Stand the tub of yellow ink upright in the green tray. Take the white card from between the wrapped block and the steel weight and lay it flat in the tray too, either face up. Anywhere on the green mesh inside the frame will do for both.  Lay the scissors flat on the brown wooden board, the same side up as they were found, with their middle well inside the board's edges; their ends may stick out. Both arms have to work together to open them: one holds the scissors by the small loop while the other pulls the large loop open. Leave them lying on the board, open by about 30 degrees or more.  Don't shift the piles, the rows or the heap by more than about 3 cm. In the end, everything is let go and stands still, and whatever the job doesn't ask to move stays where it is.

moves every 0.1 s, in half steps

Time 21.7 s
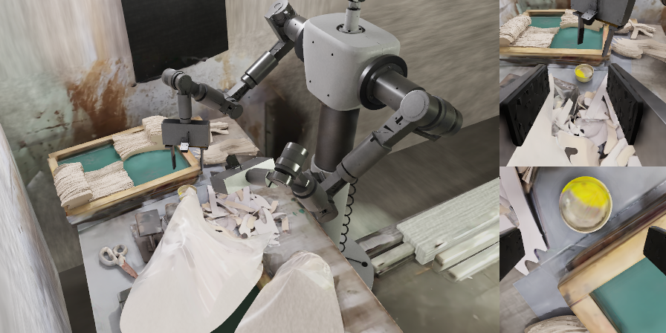C537 R445748584499599483400500506094e485717644 L479704525448547571581500559044e558723505

R496522458506480501500e500480473
R498512477504488500500e500488482
R498504490e501496494
hold
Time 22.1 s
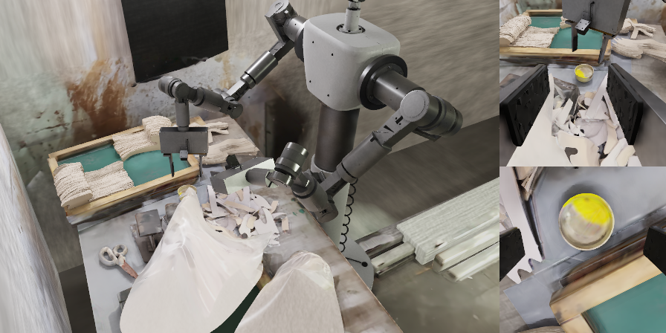C537 R445751579500599485400500498094e485715641 L479704525448547571581500559044e558723505

hold
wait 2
R501512498
R499524497
R499528497
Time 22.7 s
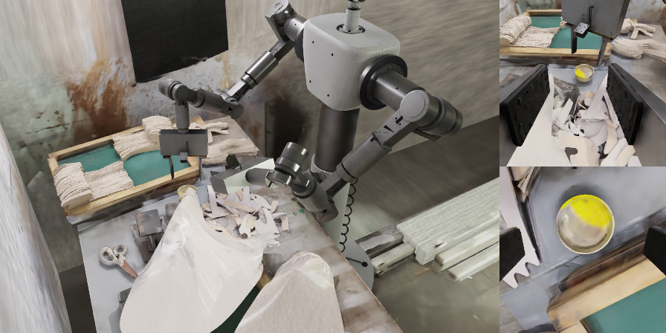C537 R445754579500599485400500498094e485716641 L480704525448547571581500559044e558723505

R499528497
R499528497
R499526497
R499526497
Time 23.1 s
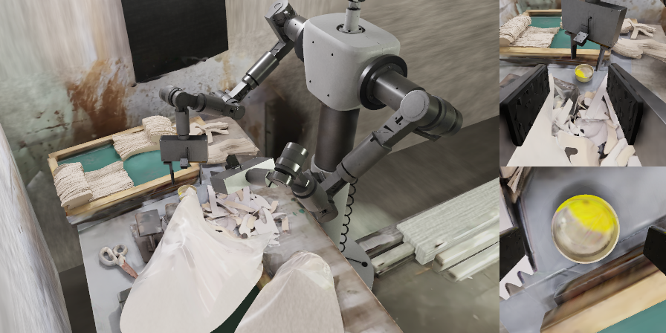C537 R444760578500599485400500498094e487718642 L480704525448547571581500559044e558723505

R499522497
R499522497
R499526497
R499528497
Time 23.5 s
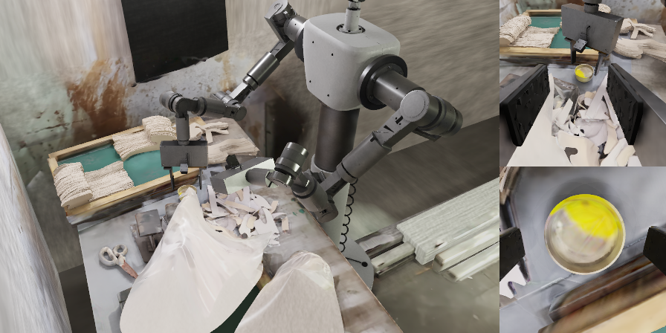C537 R444765577500599485400500498094e488719643 L480704525448547571581500559044e558723505

R500528496e498508513
R501520498e494506513
R500520500
R499526497
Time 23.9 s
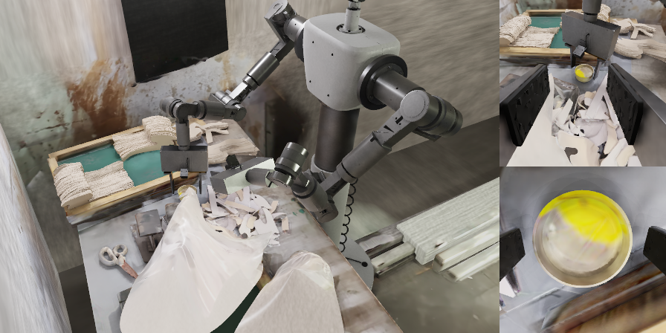C537 R444770577499599486400499498094e488720645 L480704525448547571581500559044e558723505

R500526496
R501516498
R500506500500500500460
R500500500500500500460
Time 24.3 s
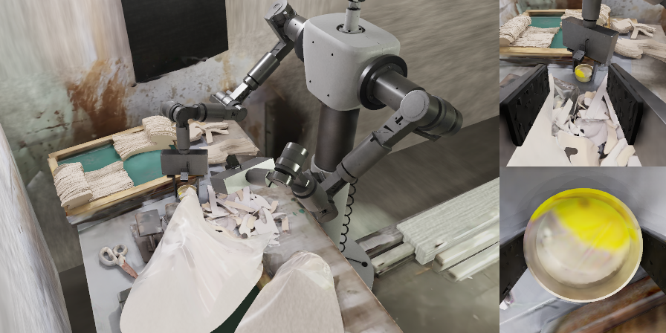C537 R444773576500599486400499499074e489721645 L480704525448547571581500559044e558723505

R500500500500500500460
R500500500500500500460
R500500500500500500460
R500500500500500500460
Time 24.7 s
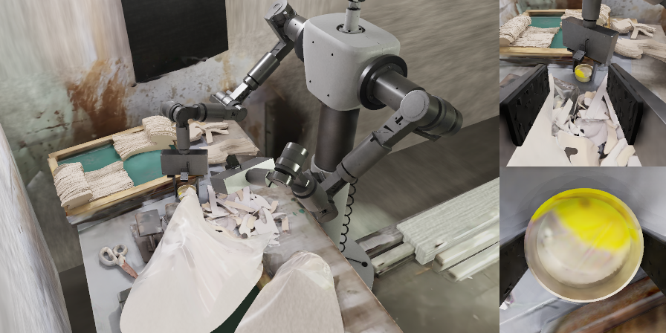C537 R444773576500599486400499499073e488721645 L480704525448547571581500559044e558723505

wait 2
R499466502
R498434504
R496424505
R497424505
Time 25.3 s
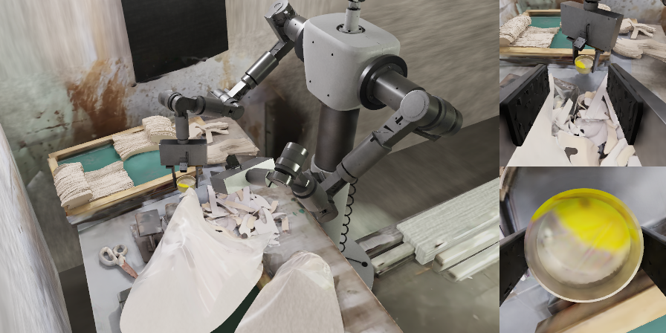C537 R443761578500599487400499498073e485717643 L480704525448547571581500559044e558723505

R497422505
R496422505
R497456501
R498490499
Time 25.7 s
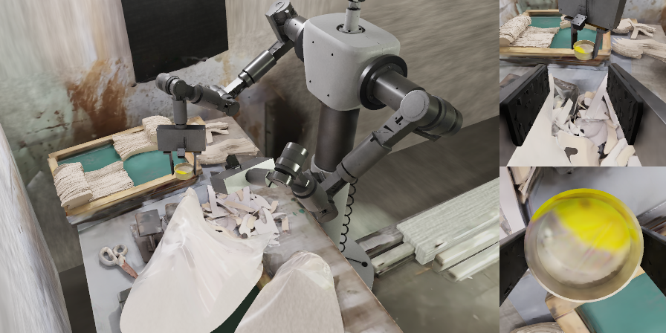C537 R443748579499599486400499498073e481712642 L480704525448547571581500559044e558723505

hold
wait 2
R473502538500508500490e488508525
R417506626498520499490e460522583
R383508697500530500490e444528626
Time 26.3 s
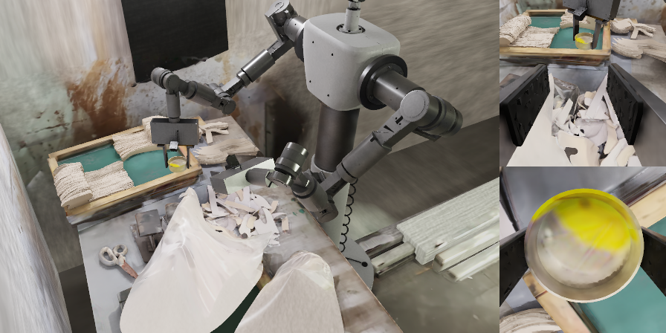C537 R432749596498599485400500508073e477715650 L480704525448547571581500559044e558723505

R409506669502526501490e457520608
R461502577502512501490e481506549
R493500514
hold
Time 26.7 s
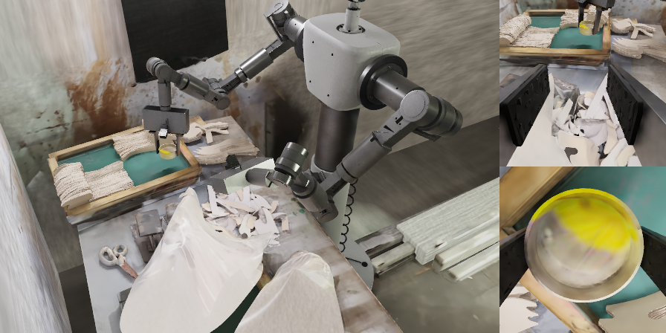C537 R423749612497599486401499517073e472717662 L480704525448547571581500559044e558723505

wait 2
R500512500
R499524502
R499528502
R499526502
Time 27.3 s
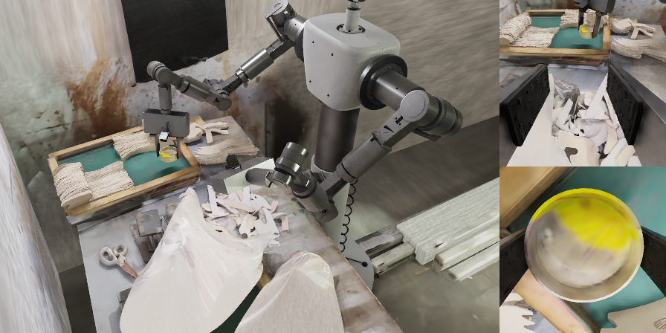C537 R423754612497599486401499517073e474719663 L480704525448547571581500559044e558723505

R498528504
R498524504
R499522502
R499526502
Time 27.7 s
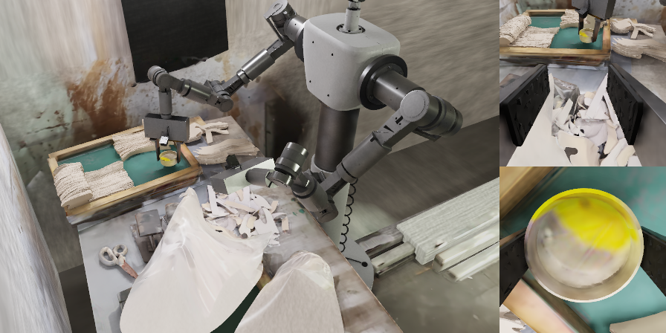C537 R423759612497599486401499517073e475721665 L480704525448547571581500559044e558723505

R499528502
R501526503
R499524502
R499524502
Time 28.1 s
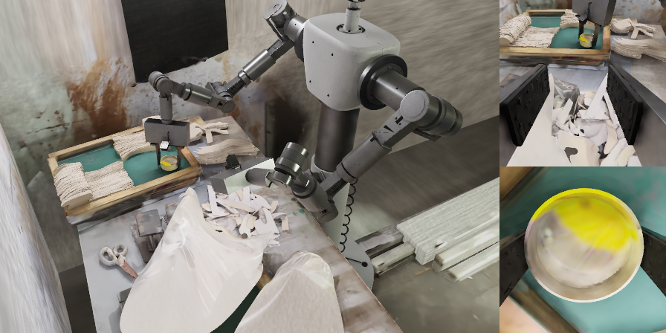C537 R423764612497599486401499517073e477723666 L480704525448547571581500559044e558723505

R500512500500500500514
R500502500500500500514
R500500500500498500509
hold
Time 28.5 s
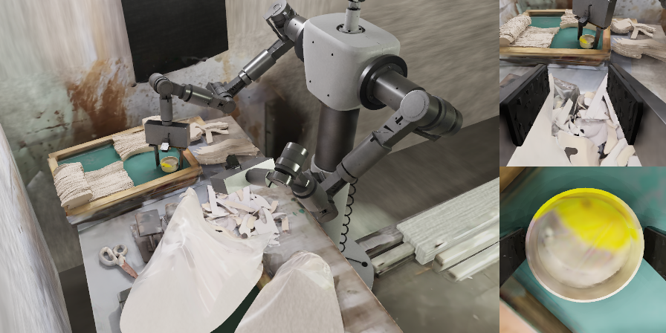C537 R423766612497599486401499516088e477723666 L480704525448547571581500559044e558723505

hold
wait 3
R500458500
R501416498
R497402488500500500465
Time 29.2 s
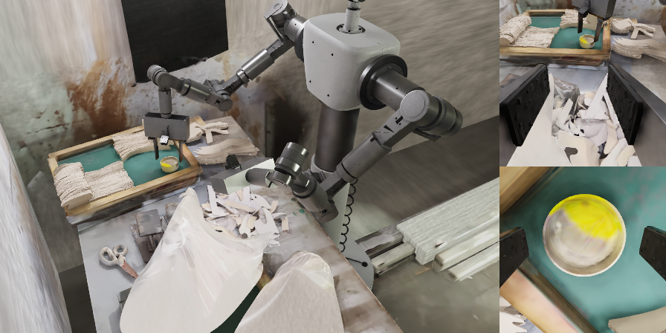C537 R423755612497599487401499516078e474719664 L480704525448547571581500559044e558723505

R497404479500500500465
R500404473500500500460
R500402473500500500461
R497442483499500502480
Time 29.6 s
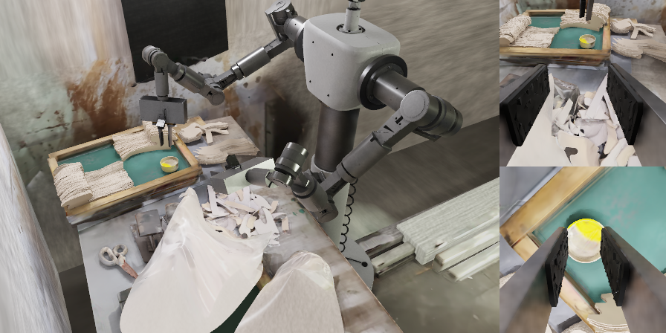C537 R423735607497599486401499515022e467708657 L480704525448547571581500559044e558723505

R498486495499500502494
hold
hold
hold
R498504490496498498500e501500498
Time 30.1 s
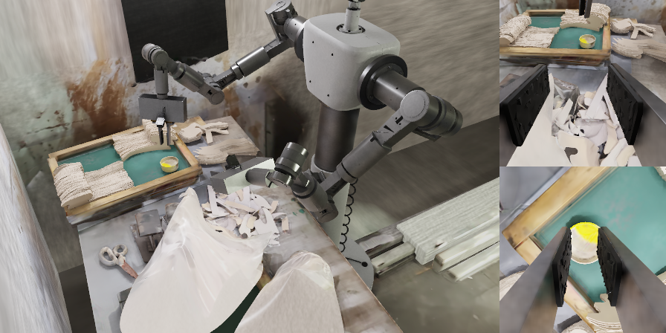C537 R423735606497599485401499515019e467707656 L480704525448547571581500559044e558723505

R494514466490488497500e504502495
R492526434479476497500e509504491
R493536403470470497500e513506486
R498540381463466498500e516506481
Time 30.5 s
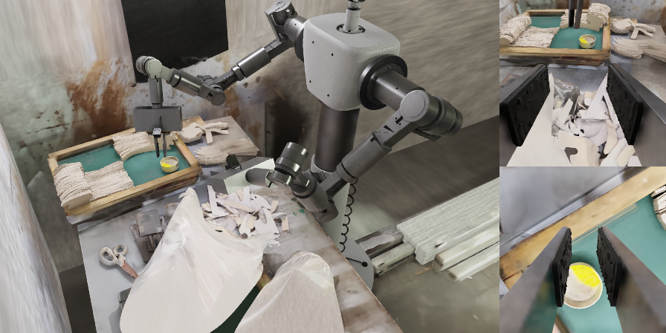C537 R421741590503595469400502496019e469708654 L480704525448547571581500559044e558723505

R502538368457468497500e519506480
R503534366454472498500e519504480
R506530372456478499500e519504480
R507524385460486501500e518506482
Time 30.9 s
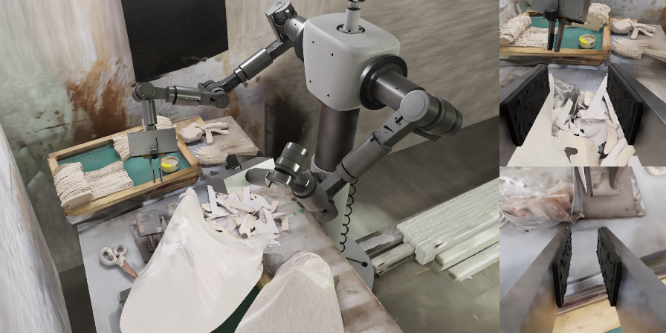C537 R421748562512580441403498476019e472709649 L480704525448547571581500559044e558723505

R505520407466492501500e516506485
R502516432473496500500e512504488
R501508461485500499500e508502493
R501502485e502500496
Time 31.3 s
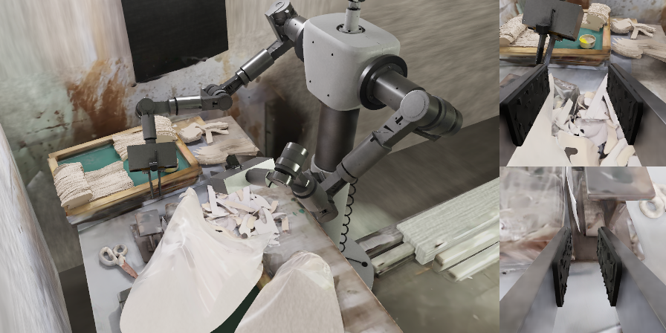C537 R422751550514570430404493474019e475710647 L480704525448547571581500559044e558723505

hold
hold
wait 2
R502506492e498496495
R503524470e498486486
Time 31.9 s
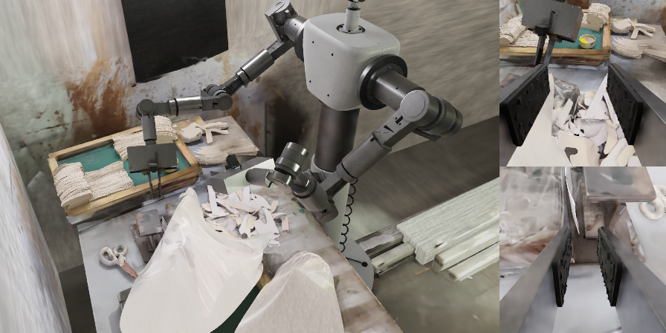C537 R422753548514569429403494475019e475710646 L480704525448547571581500559044e558723505

R509544449499498497500e496476476
R517552442e496470471
R520548450502498501500e500474473
R515534469e498482481
